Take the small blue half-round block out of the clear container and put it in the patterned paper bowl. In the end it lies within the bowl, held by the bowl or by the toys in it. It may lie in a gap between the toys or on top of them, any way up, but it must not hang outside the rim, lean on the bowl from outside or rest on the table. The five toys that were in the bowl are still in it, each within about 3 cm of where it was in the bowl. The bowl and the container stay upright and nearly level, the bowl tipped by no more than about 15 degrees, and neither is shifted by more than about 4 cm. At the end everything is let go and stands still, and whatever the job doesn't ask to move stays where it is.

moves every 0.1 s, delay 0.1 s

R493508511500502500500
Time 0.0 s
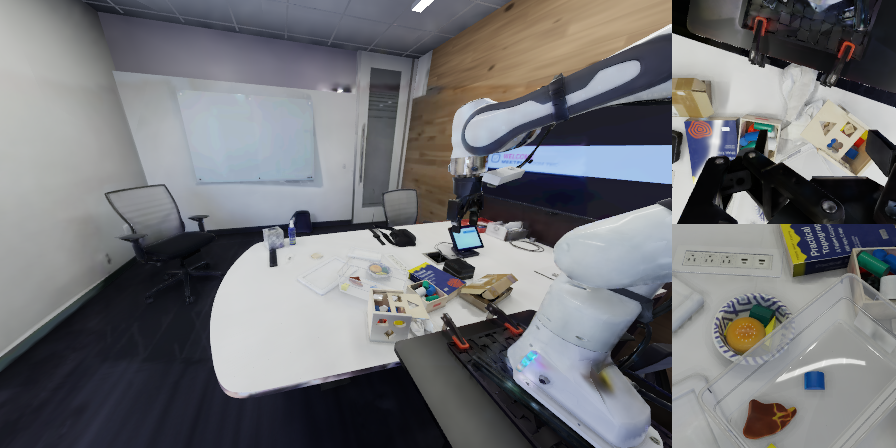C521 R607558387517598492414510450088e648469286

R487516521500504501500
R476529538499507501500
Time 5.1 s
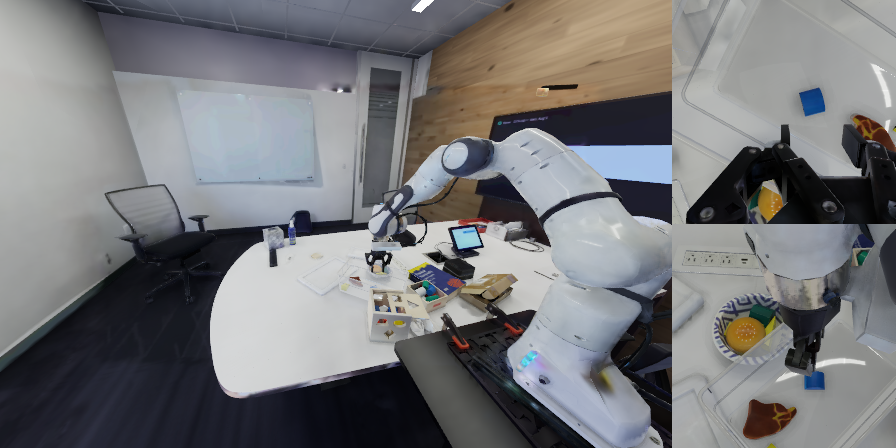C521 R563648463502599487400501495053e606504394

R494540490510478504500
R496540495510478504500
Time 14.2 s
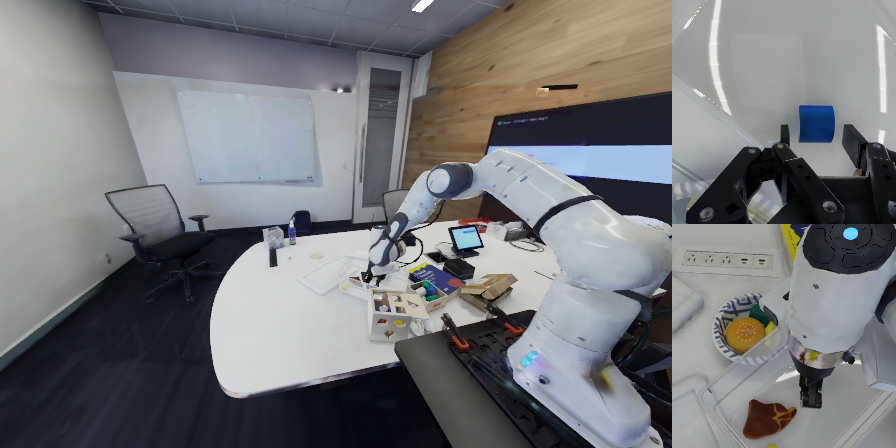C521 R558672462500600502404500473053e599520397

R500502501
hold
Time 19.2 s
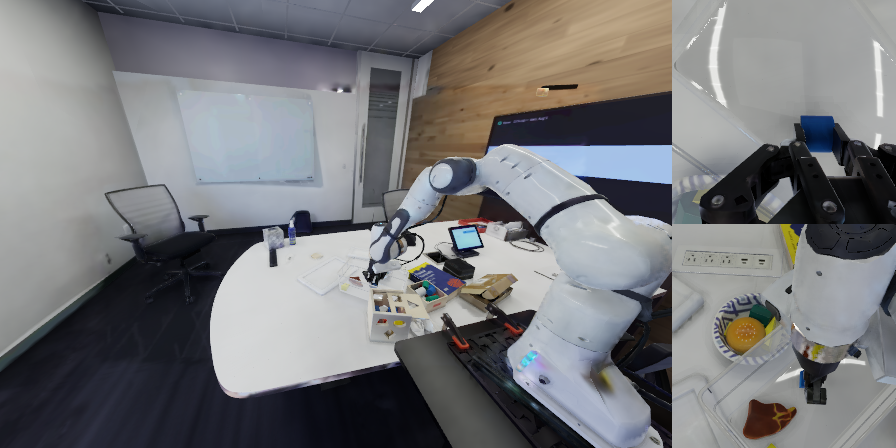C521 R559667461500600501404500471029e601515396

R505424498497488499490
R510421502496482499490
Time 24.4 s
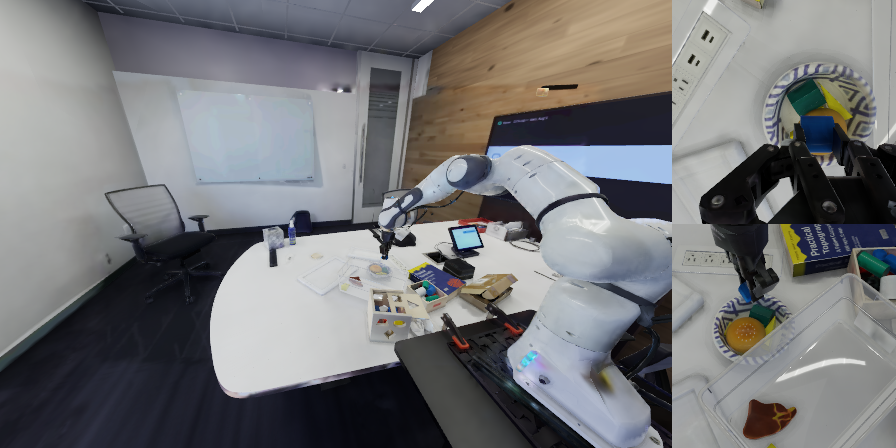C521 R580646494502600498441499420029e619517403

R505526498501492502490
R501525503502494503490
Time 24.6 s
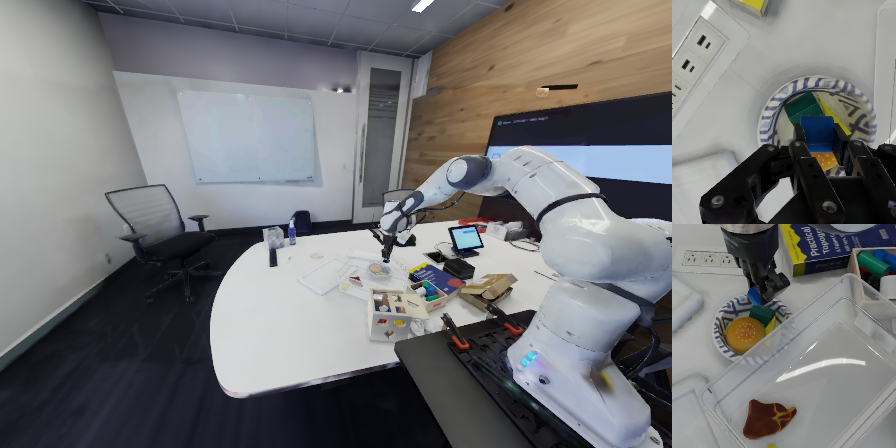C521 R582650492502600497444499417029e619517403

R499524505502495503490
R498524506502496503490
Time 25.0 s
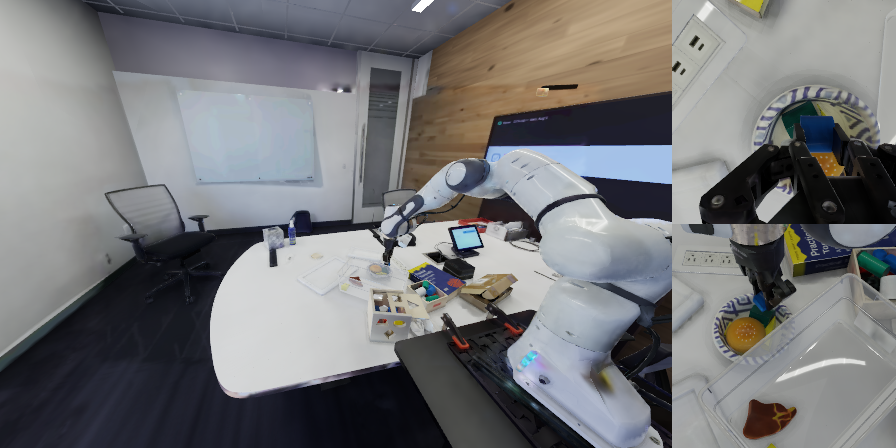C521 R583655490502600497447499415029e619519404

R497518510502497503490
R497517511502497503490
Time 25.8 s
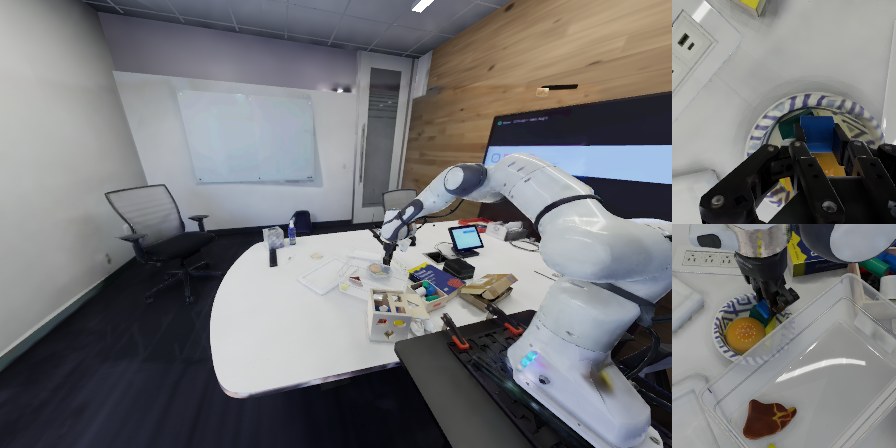C521 R583660489502600497449498414029e619523405

R497508512502499502490
R497508511502499502490
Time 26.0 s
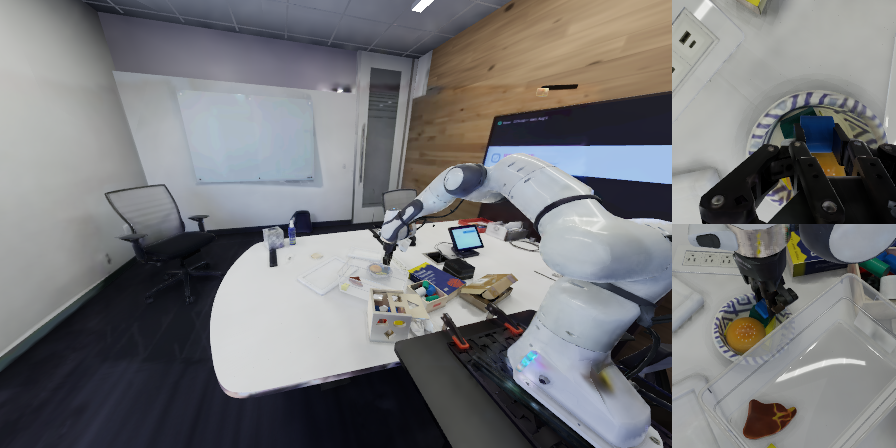C521 R583660490502600497449499414029e619523405

R497507508
R497504504
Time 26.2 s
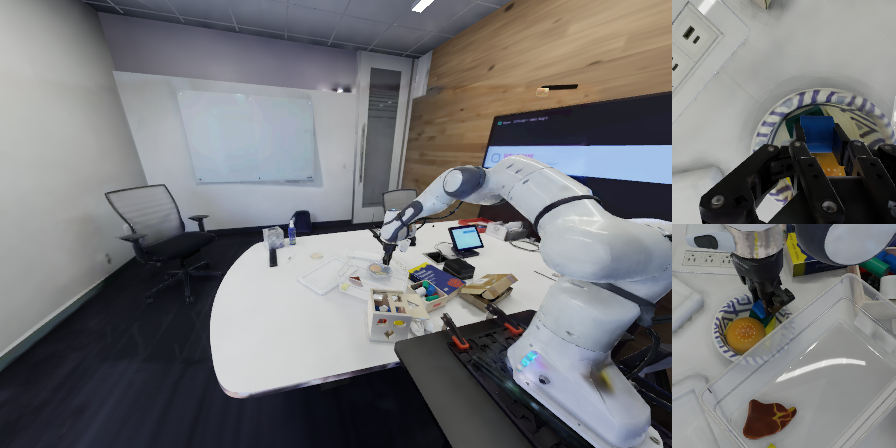C521 R583661492501600499450500413029e619525405

R497501501
R498498500
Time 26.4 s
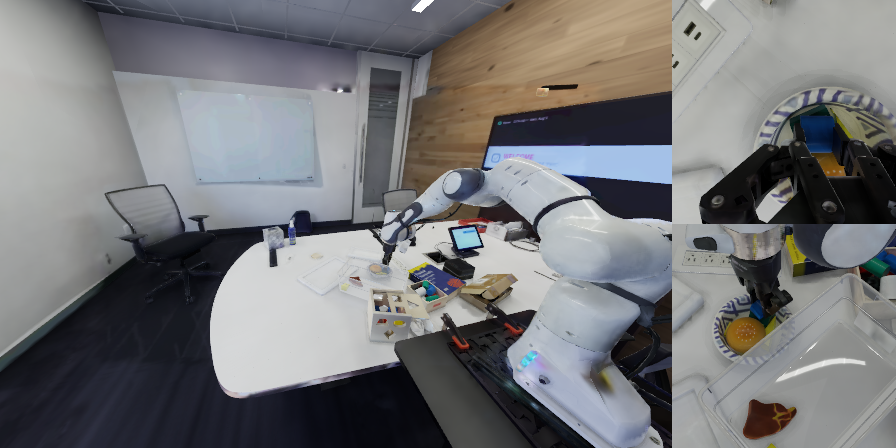C521 R583662493501600499450500413029e619527405

R498498499
R499498498
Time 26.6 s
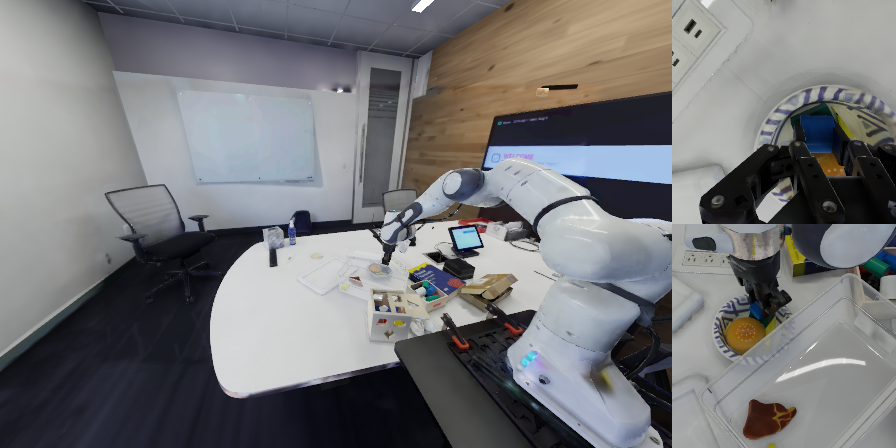C521 R582662493501600500450500413029e620527405

R499498498
R500499498
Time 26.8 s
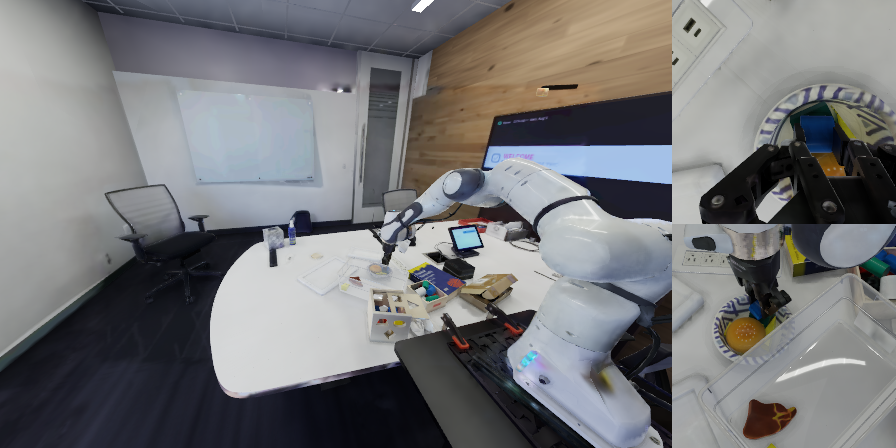C521 R582662493500600500450500413029e620527405

R500499498
R501499498
R501499498
R501499498
R501499498
R501499498
R501499498
R501499498
R501499498
R501499498
R500499498
R500499498
R500499499
R501498499
R501498499
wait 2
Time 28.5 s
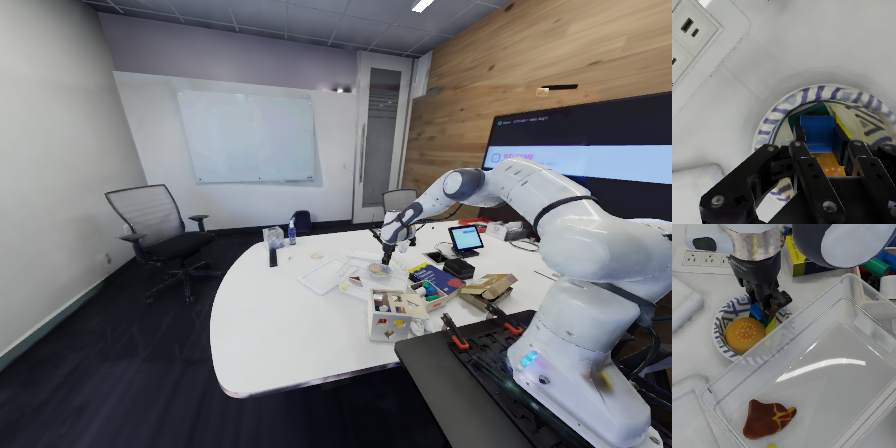C521 R582662493500600499450499413029e620527405

hold
hold
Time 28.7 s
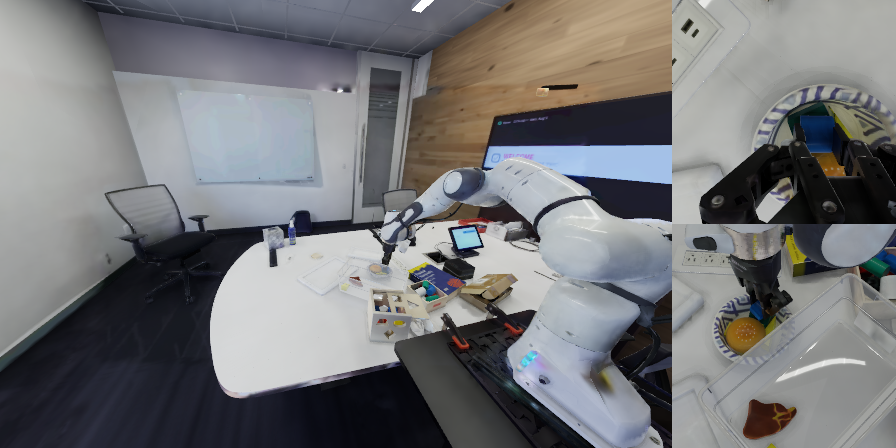C521 R582662493500600499450499413029e620527405

hold
hold
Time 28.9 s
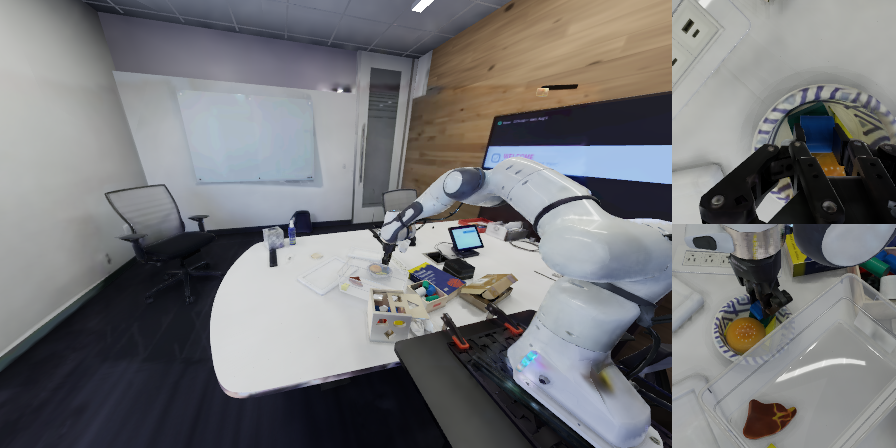C521 R582662493500600499450499413029e620526405

hold
R500501500500500500515
R500501500500500500515
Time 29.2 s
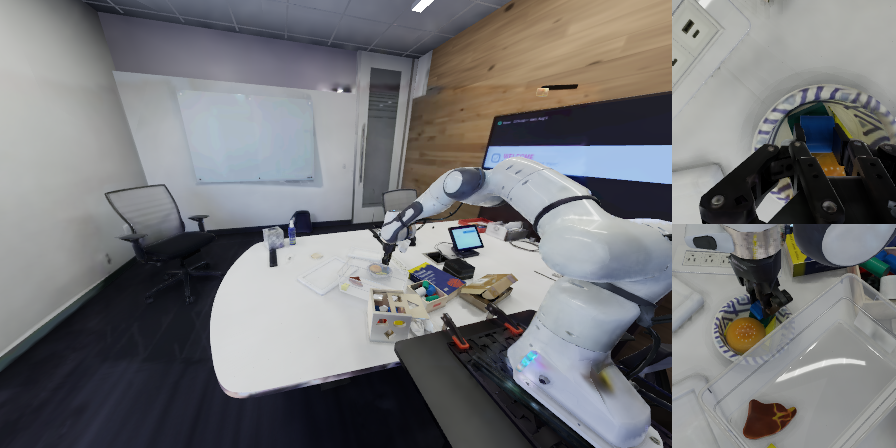C521 R582662492500600499450499413029e620526405

R500501500500500500515
R500501501500500500509
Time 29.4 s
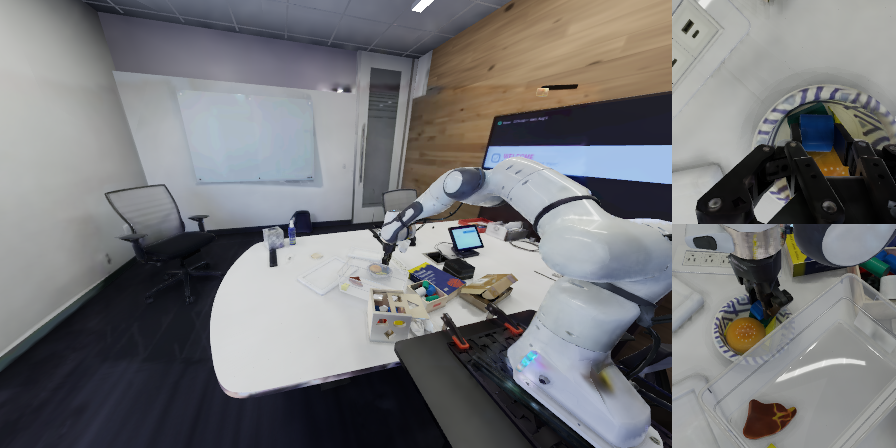C521 R582662492500600499450499413040e620526405

hold
hold
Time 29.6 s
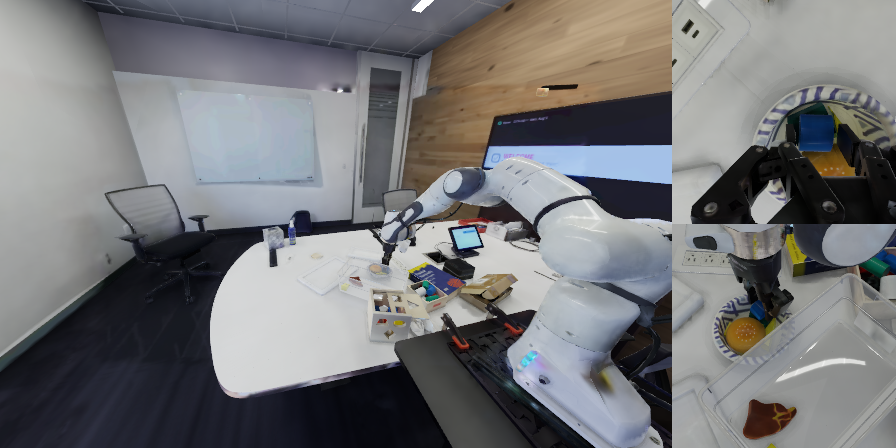C521 R582662492500600499450499413044e620526405

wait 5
R500489501
R500478501
R500457501
R500440498
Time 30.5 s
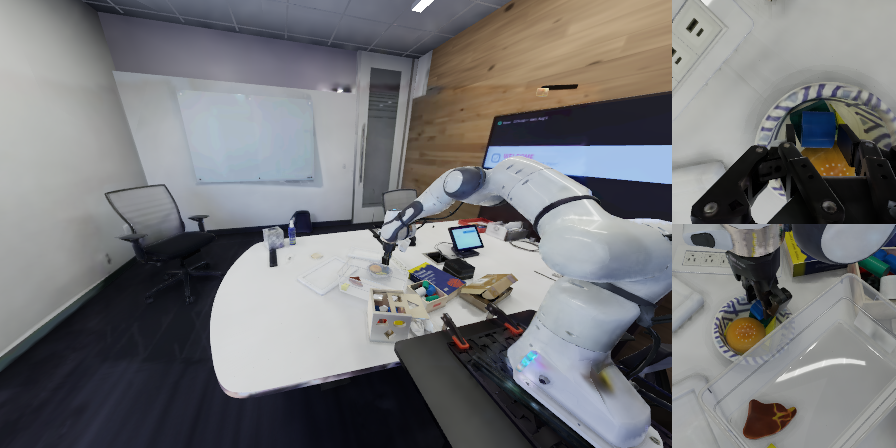C521 R582660494500600500450500413044e620525405

R500426494498500500540
R501419490497500500540
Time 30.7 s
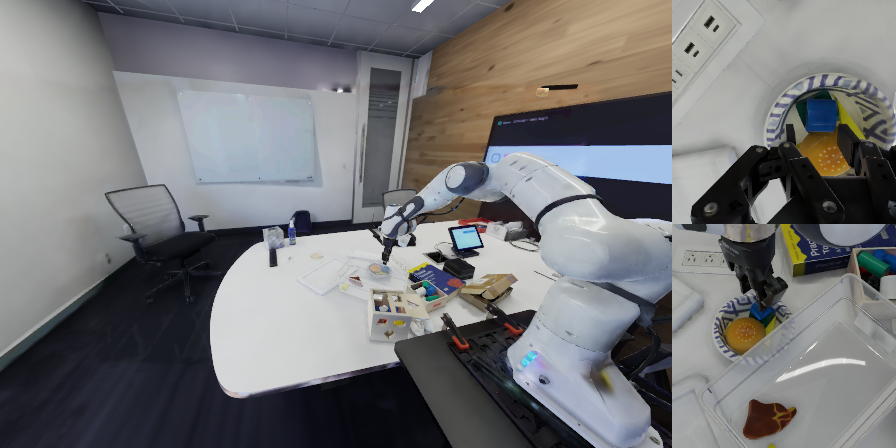C521 R582652496500600502451501413045e621520404

R501440487497500500540
R501464485497500500533
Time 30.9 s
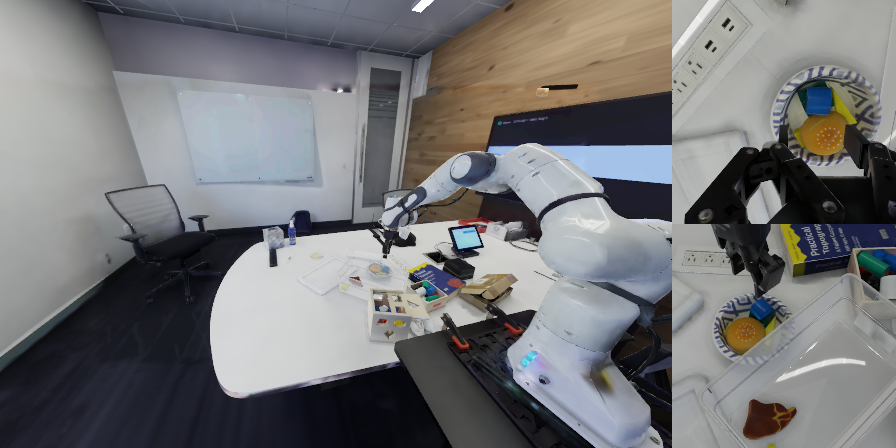C521 R582641497501600502451502413060e621513402

R501487484497501501523
R499500485496501501514
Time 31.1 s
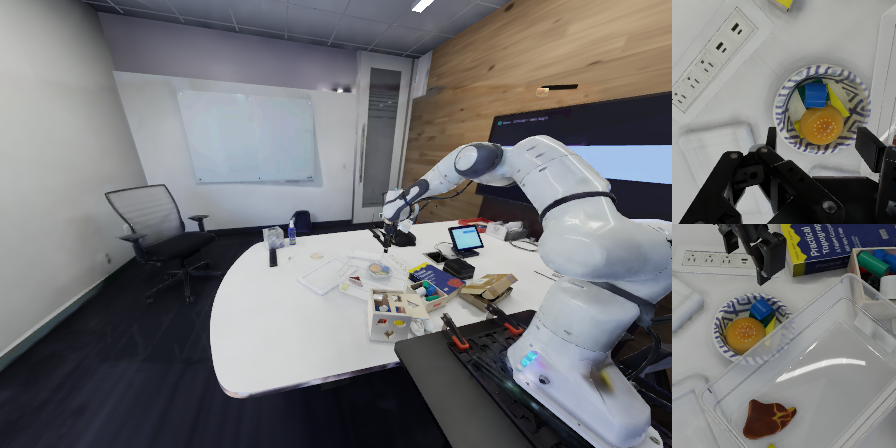C521 R582634496501600502451503413079e622508401

R499503488497501502505
R498501491497501502500
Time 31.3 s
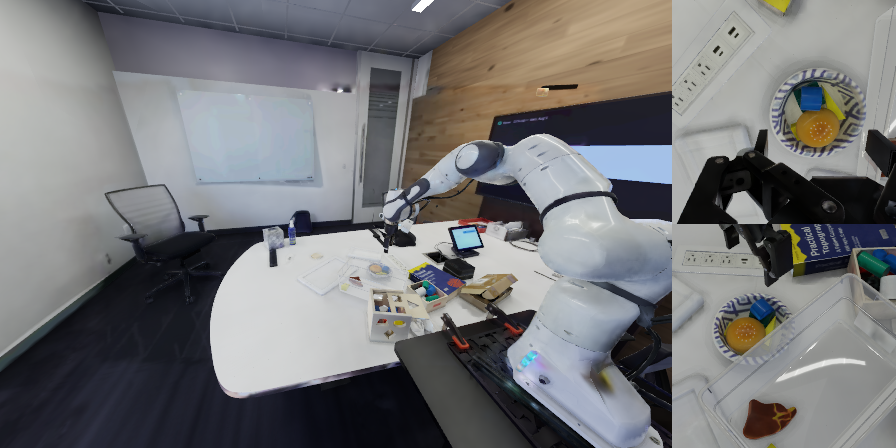C521 R583634495502600501451502413089e622507400

R498498495
R498496497
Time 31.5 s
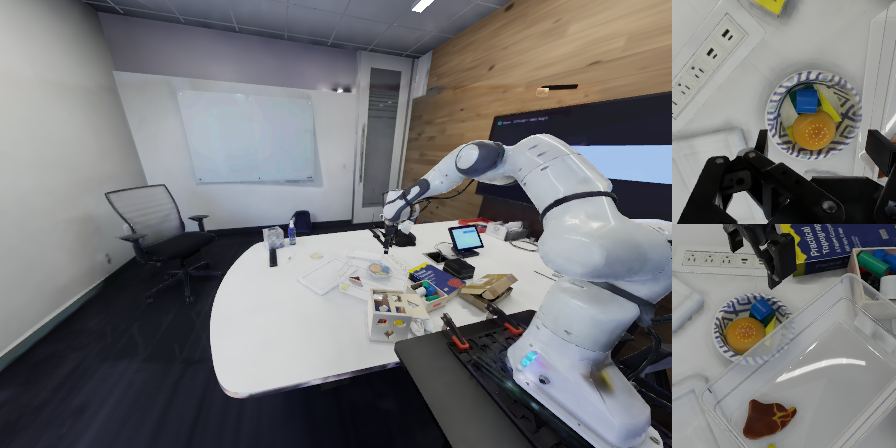C521 R583635493501600500451500413088e622507400

R499496499
R500497499
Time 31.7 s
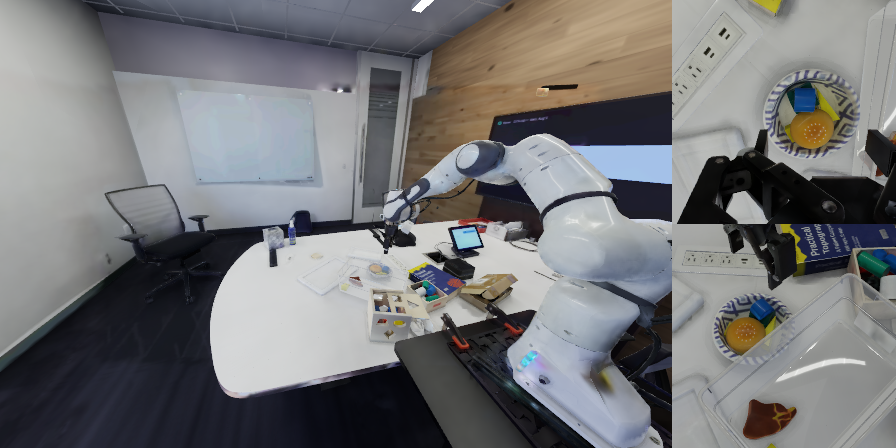C521 R582635493500600499450499413088e622507400

R500498499
hold
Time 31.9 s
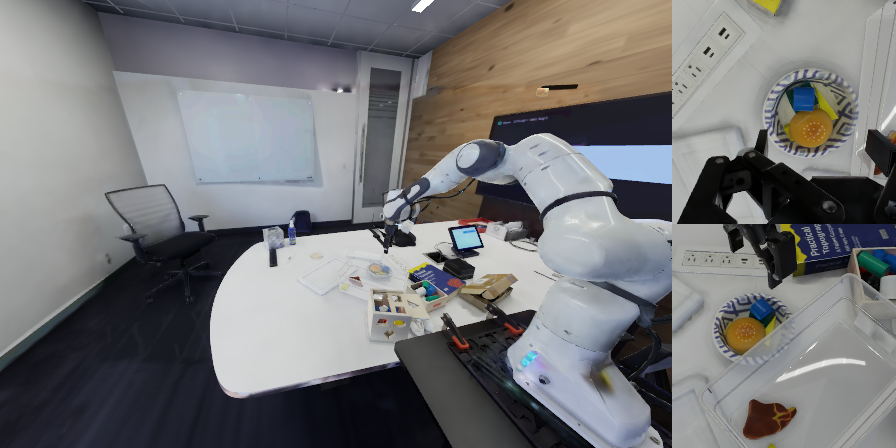C521 R582634493500600499450499413088e623507400

hold
hold
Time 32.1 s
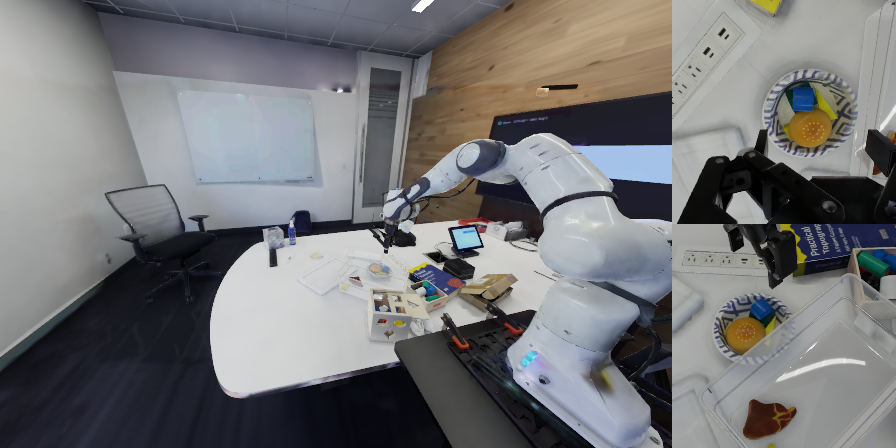C521 R582634493500600499451499413088e623507400

hold
hold
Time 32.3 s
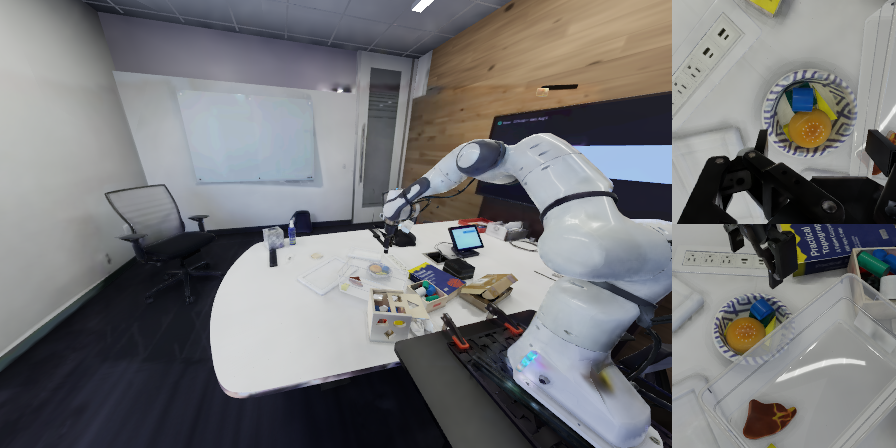C521 R582634493500600499451499413088e623507400

hold
hold
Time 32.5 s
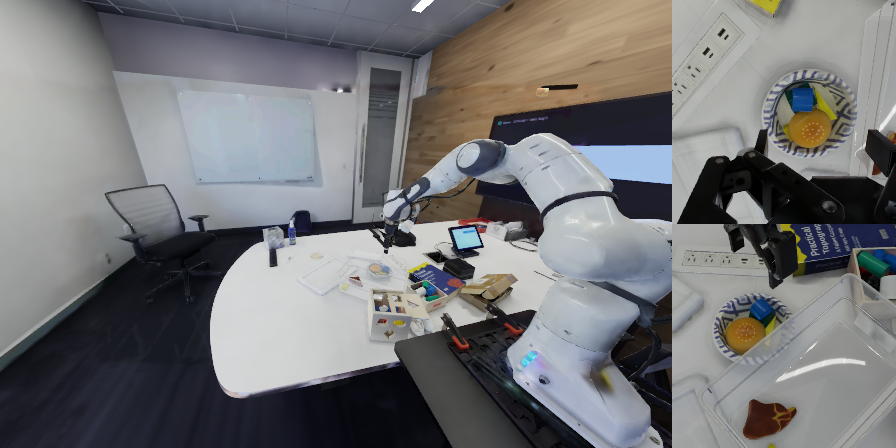C521 R582634493500600499451499413088e623507400

hold
hold
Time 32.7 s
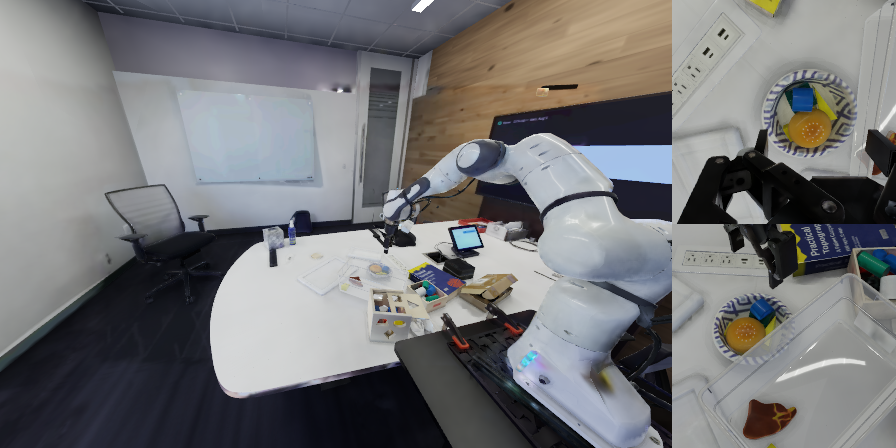C521 R582634493500600499451499413088e623507400

hold
hold
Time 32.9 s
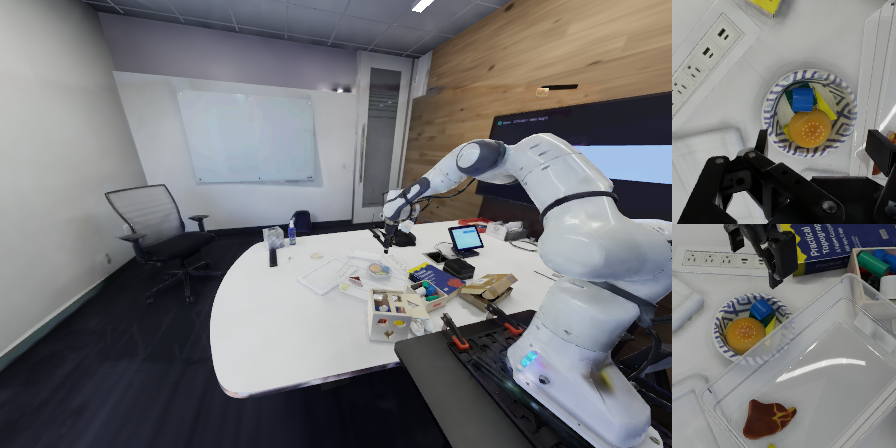C521 R582634493500600499451499413088e623507400

hold
hold
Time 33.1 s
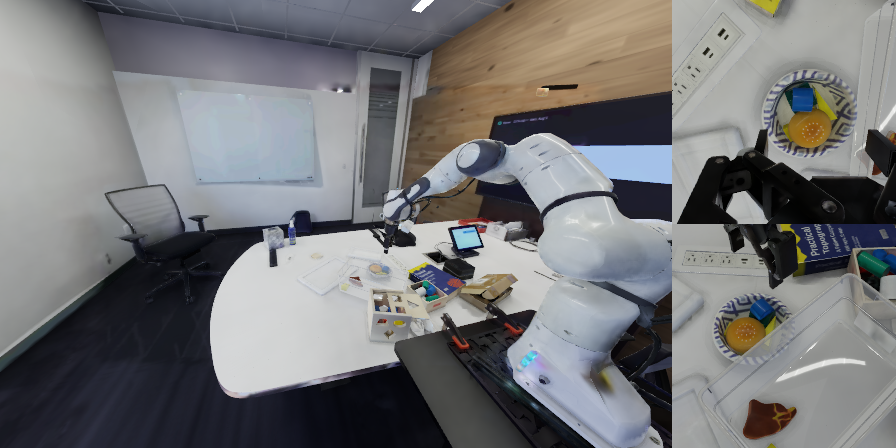C521 R582634493500600499451499413088e623507400

done
